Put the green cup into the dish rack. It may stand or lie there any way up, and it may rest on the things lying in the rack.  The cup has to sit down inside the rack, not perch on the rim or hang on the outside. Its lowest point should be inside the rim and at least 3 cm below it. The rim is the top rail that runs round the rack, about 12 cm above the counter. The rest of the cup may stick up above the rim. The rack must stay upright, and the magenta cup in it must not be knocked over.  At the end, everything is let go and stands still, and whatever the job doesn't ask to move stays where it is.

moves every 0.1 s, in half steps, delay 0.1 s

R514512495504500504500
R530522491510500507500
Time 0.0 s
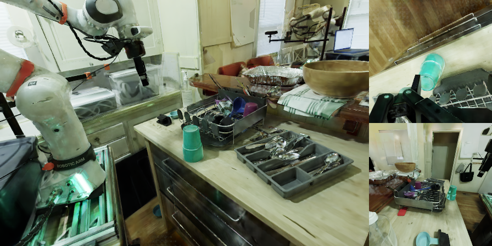C526 R457547431515597480482522596084e354462370

R567548478512498510500
R599570465515498513500
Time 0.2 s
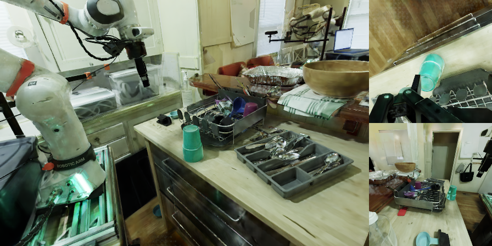C526 R459548430514597482482520596084e355461370

R623590456515498513500
R638602451514498515500
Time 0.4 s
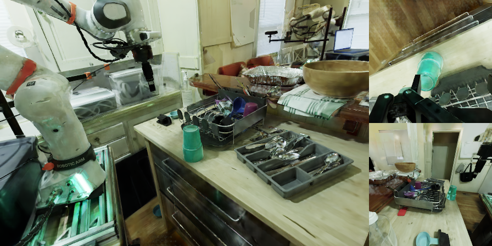C526 R465553428512598487482515597084e360458373

R640612451512496513500
R639618456511496515500
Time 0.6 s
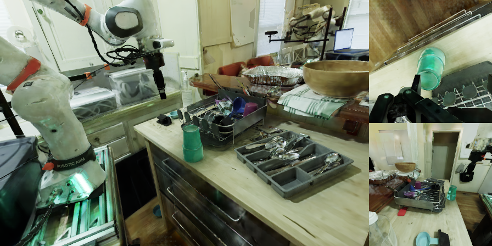C526 R475560424509599492482510598084e369454377

R623616465511496515500
R609612473511496515500
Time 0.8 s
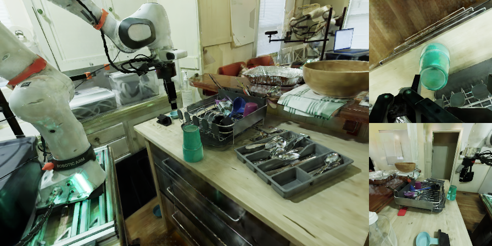C526 R483569420506600495481506598084e381451380

R583592483508496512500
R563574491505496506500
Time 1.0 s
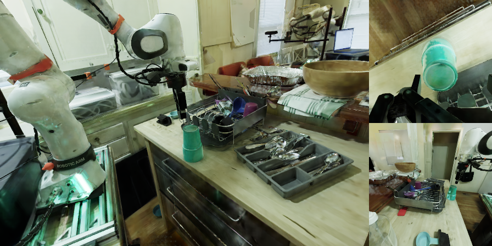C526 R490577418502600498481502598084e393449383

R541542500
R525518504
